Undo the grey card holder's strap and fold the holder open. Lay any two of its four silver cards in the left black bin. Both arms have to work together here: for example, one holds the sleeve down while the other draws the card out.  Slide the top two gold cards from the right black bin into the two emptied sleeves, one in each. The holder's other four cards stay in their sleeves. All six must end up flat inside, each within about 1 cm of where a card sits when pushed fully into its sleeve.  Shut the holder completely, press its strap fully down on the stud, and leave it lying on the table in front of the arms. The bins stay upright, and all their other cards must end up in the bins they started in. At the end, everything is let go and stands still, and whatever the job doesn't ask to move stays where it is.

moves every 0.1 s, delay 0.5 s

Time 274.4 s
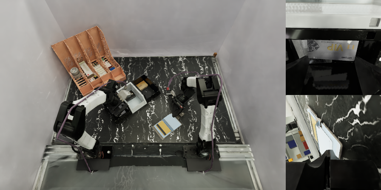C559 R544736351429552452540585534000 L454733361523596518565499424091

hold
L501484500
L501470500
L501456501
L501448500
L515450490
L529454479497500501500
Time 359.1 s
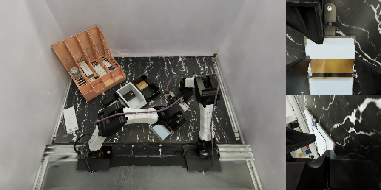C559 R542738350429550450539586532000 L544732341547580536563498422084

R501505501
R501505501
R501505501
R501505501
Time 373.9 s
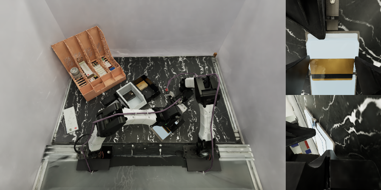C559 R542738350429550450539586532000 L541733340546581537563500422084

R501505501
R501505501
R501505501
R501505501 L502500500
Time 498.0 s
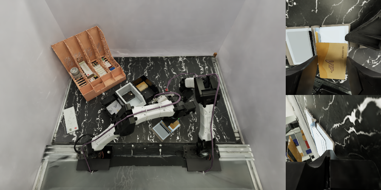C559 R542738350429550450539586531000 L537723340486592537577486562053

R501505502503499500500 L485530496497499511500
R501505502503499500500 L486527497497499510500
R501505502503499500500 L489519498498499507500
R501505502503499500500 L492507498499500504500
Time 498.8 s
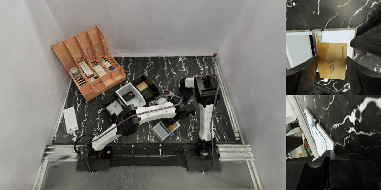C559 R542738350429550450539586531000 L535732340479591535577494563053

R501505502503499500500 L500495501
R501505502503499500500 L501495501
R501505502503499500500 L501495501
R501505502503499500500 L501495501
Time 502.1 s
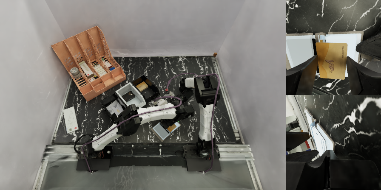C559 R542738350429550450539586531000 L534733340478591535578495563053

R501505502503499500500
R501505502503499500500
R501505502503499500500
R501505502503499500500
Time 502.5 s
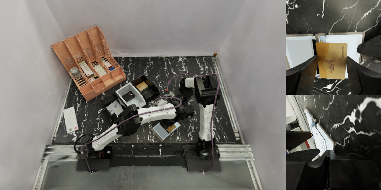C559 R542738350429550450539586531000 L534734340478591535578495563053

R501505502503499500500
R501505502503499500500
R501505502503499500500
R501505502503499500500
R501505502503499500500
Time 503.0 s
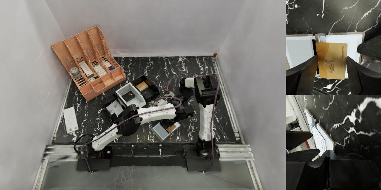C559 R542738350429550450539586531000 L534734340478591535578494563053

R501505502503499500500
R501505502503499500500
R501505502503499500500 L500500500500499500514
R501505502503499500500 L500500500500499500514
R501505502503499500500 L499500500500499500511
R501505502503499500500
R501505502503499500500
R501505502503499500500
R501505502503499500500
R501505502503499500500
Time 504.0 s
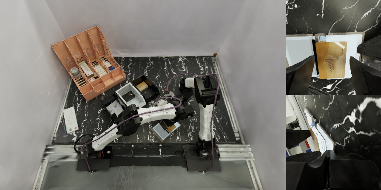C559 R542738350429550450539586531000 L534734340479591535578494563066

R501505502503499500500
R501505502503499500500
R501505502503499500500
R501505502503499500500
R501505502503499500500
R501505502503499500500
R501505502503499500500
R501505502503499500500
R501505502503499500500
R501505502503499500500
R501505502503499500500
R501505502503499500500 L500496500
R501505502503499500500 L500492500
R501505502503499500500 L499488500
R501505502503499500500 L500484500
R501505502503499500500 L501482499501514500526
R501505502503499500500 L502480499502528499526
R501505502503499500500 L500482498502541500519
R501505502503499500500 L503485498503548500500
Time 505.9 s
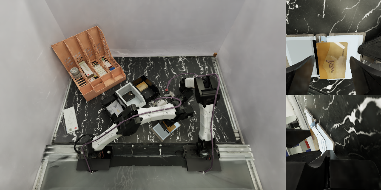C559 R542738350429550450539586531000 L533734339477591534577495563066

R501505502503499500500 L509489499503551499500
R501505502503499500500 L512493499504553499500
R501505502503499500500 L514497496504554499500
R501505502503499500500 L516498494503555499500
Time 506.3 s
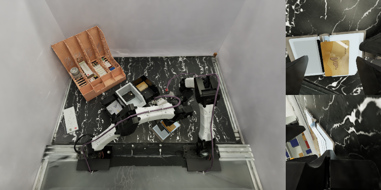C559 R542738350429550450539586531000 L530730338481591537586497551092

R501505502503499500500 L519500492502556498500
R501505502503499500500 L522502491502556497500
R501505502503499500500 L522505492501553497500
R501505502503499500500 L524505493501550496500
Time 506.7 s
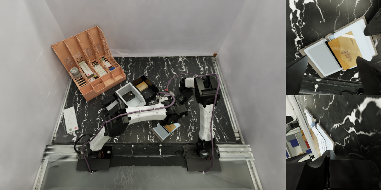C559 R542738350429550450539586531000 L527727338497591542600499509092

R501505502503499500500 L524503495501543495500
R501505502503499500500 L523502496501538495500
R501505502503499500500 L520499498501529494500
R501505502503499500500 L519497500501522494500
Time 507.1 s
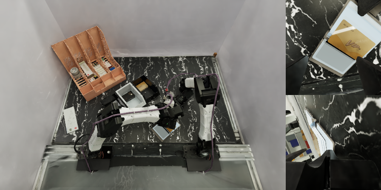C559 R542738350429550450539586531000 L527728335514591539593502463092

R501505502503499500500 L517497501501515494500
R501505502503499500500 L516496502501510494500
R501505502503499500500 L515497502500507494500
R501505502503499500500 L514497502500505494500
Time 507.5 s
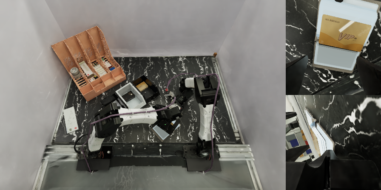C559 R542738350429550450539586531000 L529730333525592531574502433092

R501505502503499500500 L513497502500504494500
R501505502503499500500 L512497502500503495500
R501505502503499500500 L508498501500502496500
R501505502503499500500 L505499501
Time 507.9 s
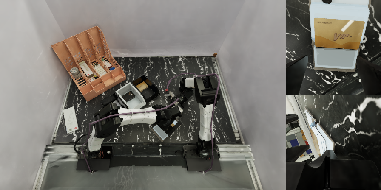C559 R542738350429550450539586531000 L530730333528592529568502427092

R501505502503499500500 L503500500
R501505502503499500500
R501505502503499500500
R501505502503499500500
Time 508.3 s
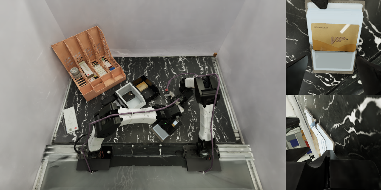C559 R542738350429550450539586531000 L532730333532590528566500425092

R501505502503499500500
R501505502503499500500
R501505502503499500500
R501505502503499500500
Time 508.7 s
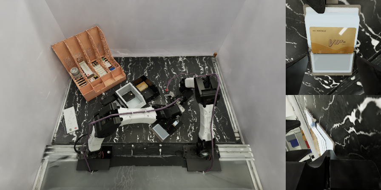C559 R542738350429550450539586531000 L533729333534590528565499424092

R501505502503499500500
R501505502503499500500
R501505502503499500500 L499503499498500502500
R501505502503499500500 L500505500497500503500
R501505502503499500500 L500507500497500505500
R501505502503499500500 L501508501496500506500
R501505502503499500500 L503510502496500506500
R501505502503499500500 L503514501495500507500
R501505502503499500500 L500515501496500507500
R501505502503499500500 L499512500497500506500
R501505502503499500500 L499509500498500504500
R501505502503499500500 L500507501498500503500
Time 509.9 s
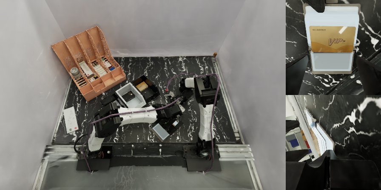C559 R542738350429550450539586531000 L534729333533591526565498424092

R501505502503499500500 L501507501498500503500
R501505502503499500500 L501507501498500503500
R501505502503499500500 L501507501
R501505502503499500500 L499506500
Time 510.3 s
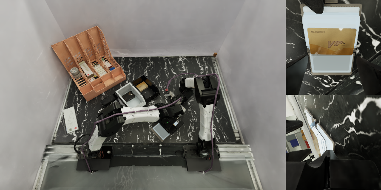C559 R542738350429550450539586531000 L533731333530593524565499424092

R501505502503499500500 L499503500
R501505502503499500500
R501505502503499500500 L501499501
R501505502503499500500
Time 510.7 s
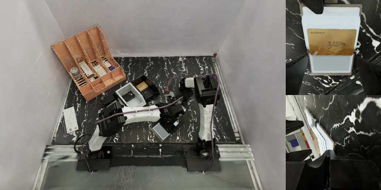C559 R542738350429550450539586531000 L534732333528593523565499424092

R501505502503499500500
R501505502503499500500
R501505502503499500500
R501505502503499500500 L500501500
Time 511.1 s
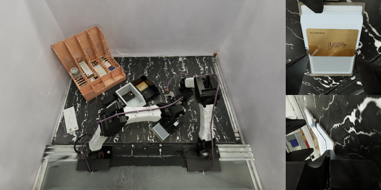C559 R542738350429550450539586531000 L534732333527594522565499424092

R501505502503499500500 L500503500
R501505502503499500500 L500504500
R501505502503499500500 L501505500
R501505502503499500500 L501507501
R501505502503499500500 L501508501
R501505502503499500500 L501508501
R501505502503499500500 L501507501
R501505502503499500500 L501506500
R501505502503499500500 L500506500
R501505502503499500500 L499507499
R501505502503499500500 L499506499
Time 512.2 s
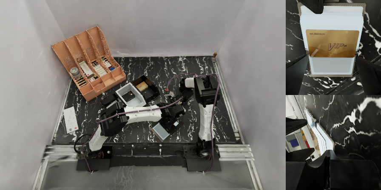C559 R542738350429550450539586531000 L534734333526594522565499424092

R501505502503499500500 L499506499
R501505502503499500500 L498506499
R501505502503499500500 L498505499
R501505502503499500500 L499503499
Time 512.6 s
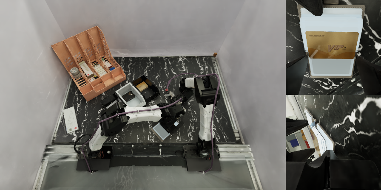C559 R542738350429550450539586531000 L534734334527594522565499424092

R501505502503499500500
R501505502503499500500
R501505502503499500500
R501505502503499500500
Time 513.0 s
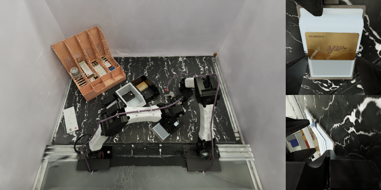C559 R542738350429550450539586531000 L534735333527594522565499424092

R501505502503499500500
R501505502503499500500
R501505502503499500500
R501505502503499500500 L499500500500501500495
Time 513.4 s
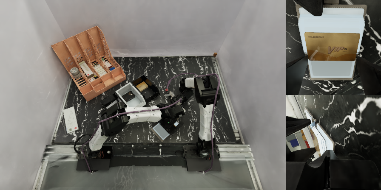C559 R542738350429550450539586531000 L534735334527594522565499424091

R501505502503499500500 L499500500500501500495
R501505502503499500500 L500499500500500500492
R501505502503499500500 L501498500500500499492
R501505502503499500500 L501498500501500499493
R501505502503499500500 L501498500501500499495
R501505502503499500500 L501498500500500499495
R501505502503499500500 L501498500500500499495
R501505502503499500500 L501498500500500499506
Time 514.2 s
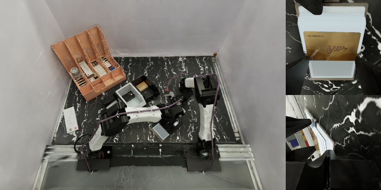C559 R542738350429550450539586531000 L533736333527594522565499424085

R501505502503499500500 L501498500
R501505502503499500500 L501498500
R501505502503499500500 L501498500
R501505502503499500500 L500498500
R501505502503499500500
R501505502503499500500
R501505502503499500500
R501505502503499500500
R501505502503499500500
R501505502503499500500
R501505502503499500500
R501505502503499500500
R501505502503499500500 L500496500
R501505502503499500500 L500494500
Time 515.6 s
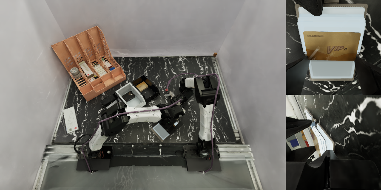C559 R542738350429550450539586531000 L533736333527594522565499424084

R501505502503499500500 L494494495
R501505502503499500500 L489494491500499500500
R501505502503499500500 L485494488
R501505502503499500500 L487494488
R501505502503499500500 L491494488
R501505502503499500500 L493495488501497498500
R501505502503499500500 L497495492501497498500
R501505502503499500500 L497496493501497498500
R501505502503499500500 L498496495501497498500
R501505502503499500500 L496496495501497498500
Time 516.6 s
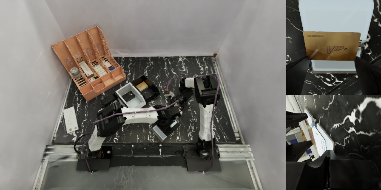C559 R542738350429550450539586531000 L527735330526594521564500423084

R501505502503499500500 L497496496501497499500
R501505502503499500500 L500497498501497499500
R501505502503499500500 L502498499501497499500
R501505502503499500500 L502500499
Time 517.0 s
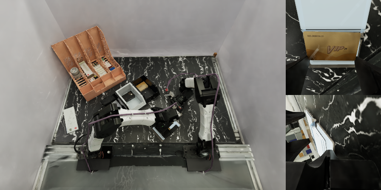C559 R542738350429550450539586531000 L525735327526594521565499424084

R501505502503499500500 L502501499501498500500
R501505502503499500500 L502502499500498501500
R501505502503499500500 L502503500
R501505502503499500500 L502503500
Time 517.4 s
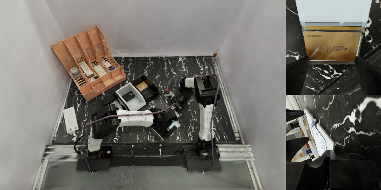C559 R542738350429550450539586531000 L524735326526594521565498424084

R501505502503499500500 L502502500
R501505502503499500500 L502502500
R501505502503499500500 L502502500
R501505502503499500500 L502502500
R501505502503499500500 L502502500
R501505502503499500500 L502502501
R501505502503499500500 L501502501
R501505502503499500500 L500502502
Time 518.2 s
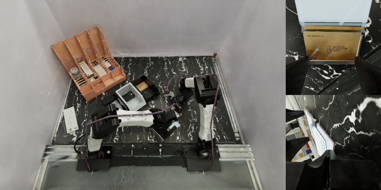C559 R542738350429550450539586531000 L524735326526594521566498425084

R501505502503499500500
R501505502503499500500
R501505502503499500500
R501505502503499500500
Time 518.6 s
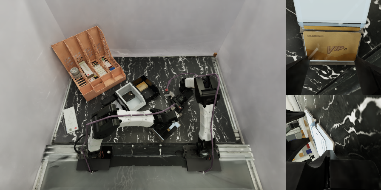C559 R542738350429550450539586531000 L525735326526594521567498425084

R501505502503499500500
R501505502503499500500
R501505502503499500500
R501505502503499500500
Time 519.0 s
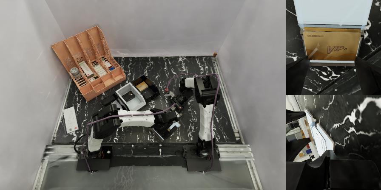C559 R542738350429550450539586531000 L524736326525594521567499426084

R501505502503499500500 L501500501
R501505502503499500500 L502500502500500501500
R501505502503499500500 L503500502
R501505502503499500500 L503501502
R501505502503499500500 L501501501499500501500
R501505502503499500500
R501505502503499500500
R501505502503499500500
R501505502503499500500
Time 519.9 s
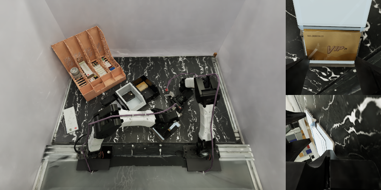C559 R542738350429550450539586531000 L526736326525594521567499426084

R501505502503499500500
R501505502503499500500
R501505502503499500500
R501505502503499500500
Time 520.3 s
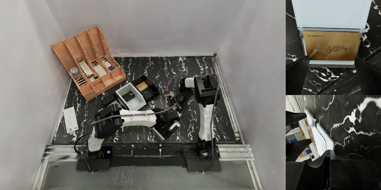C559 R542738350429550450539586531000 L526736326524595521567499426084

R501505502503499500500
R501505502503499500500
R501505502503499500500
R501505502503499500500
R501505502503499500500
R501505502503499500500 L501500501
R501505502503499500500 L501500502
R501505502503499500500 L501500502
R501505502503499500500 L501501502500500501500
R501505502503499500500
R501505502503499500500
R501505502503499500500
R501505502503499500500
R501505502503499500500
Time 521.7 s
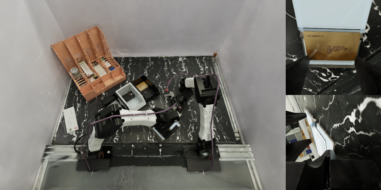C559 R542738350429550450539586531000 L526736327524595521567499426084

R501505502503499500500
R501505502503499500500
R501505502503499500500
R501505502503499500500
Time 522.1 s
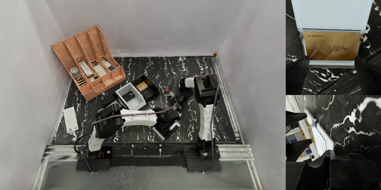C559 R542738350429550450539586531000 L526736327524595520567499426084

R501505502503499500500
R501505502503499500500
R501505502503499500500
R501505502503499500500
R501505502503499500500 L501500501
R501505502503499500500 L501499502
R501505502503499500500 L502500502
R501505502503499500500 L501500502
R501505502503499500500 L501500502
R501505502503499500500 L501499502
R501505502503499500500 L502499502
R501505502503499500500 L502499502
R501505502503499500500 L502500501
R501505502503499500500
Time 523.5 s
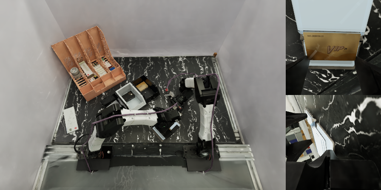C559 R542738350429550450539586531000 L527736327524595520567500426084

R501505502503499500500
R501505502503499500500
R501505502503499500500
R501505502503499500500
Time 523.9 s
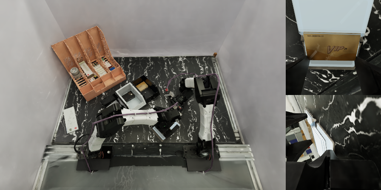C559 R542738350429550450539586531000 L527736328523595520567500425084

R501505502503499500500
R501505502503499500500
R501505502503499500500
R501505502503499500500
R501505502503499500500
R501505502503499500500
R501505502503499500500
R501505502503499500500 L502500502
R501505502503499500500 L504500503
R501505502503499500500 L505499504
R501505502503499500500 L506500505
R501505502503499500500 L505499505
R501505502503499500500 L504499505
R501505502503499500500 L503499505
R501505502503499500500 L502499504500500500500
R501505502503499500500 L501499503
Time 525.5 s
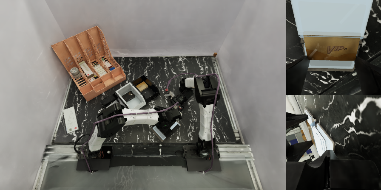C559 R542738350429550450539586531000 L528736329524595520567499426084

R501505502503499500500 L500499502
R501505502503499500500 L500499502
R501505502503499500500 L500499501
R501505502503499500500 L500498501
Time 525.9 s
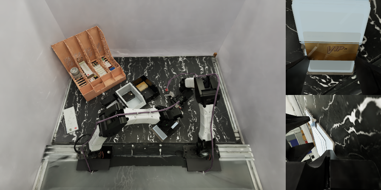C559 R542738350429550450539586531000 L530736330524595521567499426084

R501505502503499500500 L499499501
R501505502503499500500
R501505502503499500500
R501505502503499500500
R501505502503499500500
R501505502503499500500
R501505502503499500500
R501505502503499500500
R501505502503499500500 L501499501
R501505502503499500500 L503498503
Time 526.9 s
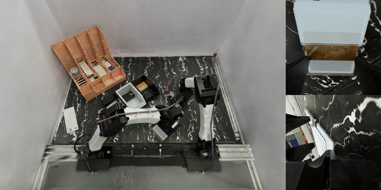C559 R542738350429550450539586531000 L530736331524595521567499426084

R501505502503499500500 L505499504
R501505502503499500500 L507499506
R501505502503499500500 L508499506
R501505502503499500500 L508499506
R501505502503499500500 L508499506
R501505502503499500500 L508499506
R501505502503499500500 L507499504
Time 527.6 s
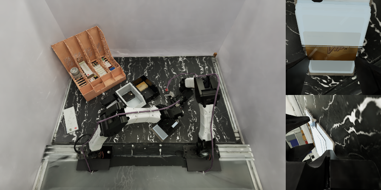C559 R542738350429550450539586531000 L531736332524595520567499426084

R501505502503499500500 L505499503
R501505502503499500500 L504499502
R501505502503499500500 L504499502
R501505502503499500500 L504499502
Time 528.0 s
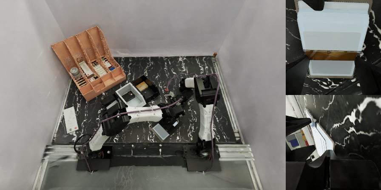C559 R542738350429550450539586531000 L533736333523595520567499426084

R501505502503499500500 L504499502
R501505502503499500500 L504499502
R501505502503499500500 L504499502
R501505502503499500500 L504499502
